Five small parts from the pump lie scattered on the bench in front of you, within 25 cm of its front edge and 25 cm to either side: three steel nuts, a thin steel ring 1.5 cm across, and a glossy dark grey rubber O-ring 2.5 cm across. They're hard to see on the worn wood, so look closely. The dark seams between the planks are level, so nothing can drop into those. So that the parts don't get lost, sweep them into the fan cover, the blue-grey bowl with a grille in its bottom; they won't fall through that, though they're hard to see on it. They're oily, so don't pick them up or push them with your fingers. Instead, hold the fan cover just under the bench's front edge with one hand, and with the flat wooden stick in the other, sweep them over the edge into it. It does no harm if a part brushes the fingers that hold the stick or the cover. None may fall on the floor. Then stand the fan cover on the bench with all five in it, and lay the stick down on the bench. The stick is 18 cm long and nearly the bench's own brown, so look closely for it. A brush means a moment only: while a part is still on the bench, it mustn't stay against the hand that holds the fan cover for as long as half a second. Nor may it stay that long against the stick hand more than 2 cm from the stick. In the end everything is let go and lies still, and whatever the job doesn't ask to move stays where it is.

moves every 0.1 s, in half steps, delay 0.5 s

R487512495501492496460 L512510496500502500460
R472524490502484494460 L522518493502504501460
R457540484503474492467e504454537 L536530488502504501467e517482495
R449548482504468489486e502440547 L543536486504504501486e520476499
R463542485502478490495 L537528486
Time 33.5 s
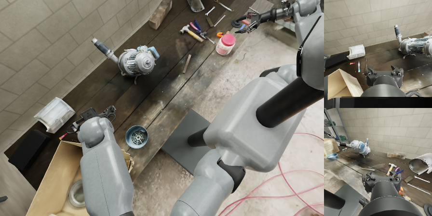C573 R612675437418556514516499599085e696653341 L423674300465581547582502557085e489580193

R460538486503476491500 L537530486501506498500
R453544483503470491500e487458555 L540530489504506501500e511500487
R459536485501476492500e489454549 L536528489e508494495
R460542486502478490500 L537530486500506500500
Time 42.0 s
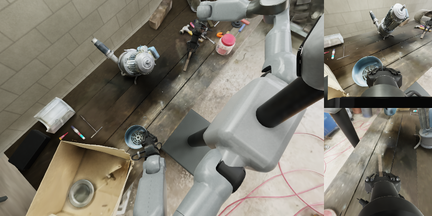C573 R549729417483586452406501535018e629621406 L474720283475571566593499536005e490594180

R473500473500504500490 L572504483501526498496
R476500472500504500490 L569504485499524497496
R473498473 L566502481498524499496
R472500473499504502490 L572500483500526500496
R471500475 L567502484498524499496
R474500472500504500490e489488500 L569502485498524499496
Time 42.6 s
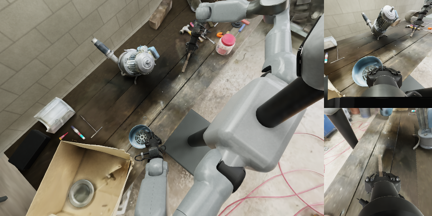C573 R545729413482586453408502538018e628621406 L488720281487571570598500518005e490590183

R472500471e489486500 L572502483500526500496
R476498472502502501490 L570502483501524498496
R473500473502504501490 L567502484499524497496
R474500472 L572502483498526499496
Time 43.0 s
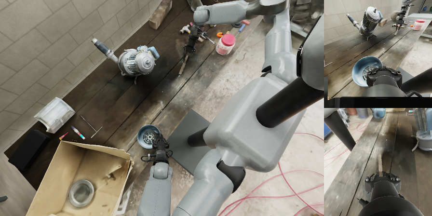C573 R540729408480586453409501541018e628620406 L501720278500571571600500500005e489587186

R475500474499502502490 L567502484498524499496
R473500473499504502490 L567500484499524497496
R474500472500504500490 L572500483501526498496
R475500470500502500490 L569502485500524500496
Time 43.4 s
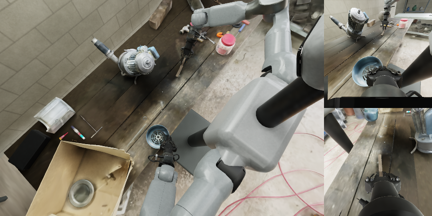C573 R536729403479587455410501544018e626619406 L516720275513571569598500481005e488586188

R472500471500504500490 L569502486500522500496
R472502471 L571498487501524498496
R474502472499502502490 L568498488501524498496
R474502472499504502490 L566512488500524500496
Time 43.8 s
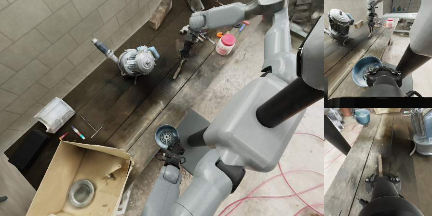C573 R532730399477586455412501547018e625618406 L528720272525571566594500465005e487587189

R475502470500504500490 L566524488501524498496
R475500470500502500490 L557526491501520498496
R473500469500502500490 L529544496500510500496
R473502469500504500490 L513562500
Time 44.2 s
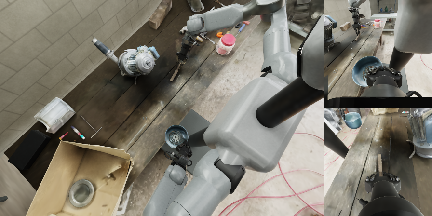C573 R526730393476586456413501550018e622618406 L542720269536571560586500449005e485592189

R476502472 L504562499500502500496
R476502472500504500490 L500562500
R470502470 L496570501
R475500468499502502490 L494562500
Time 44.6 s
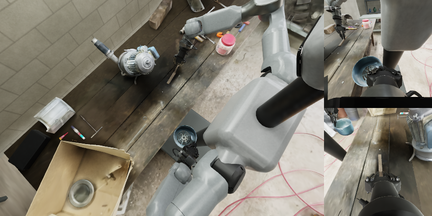C573 R522730389474587457415501553018e620618406 L553726267545571555578500437005e485604183

R475500470499504502490 L493562502
R475502470 L498568506
R477502470500502500490 L494562504
R473502469500504500490 L502538530
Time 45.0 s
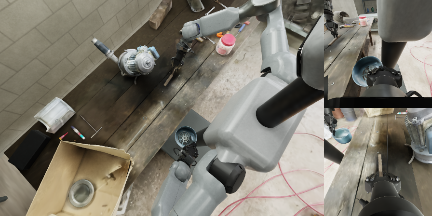C573 R517730383473587458417501556018e617618407 L555739267546570554577500436005e491622172

R470502466500504500490 L514524556
R477500470 L513508552
R477502470500502500490 L512502549
R471502468500506500490 L517502559
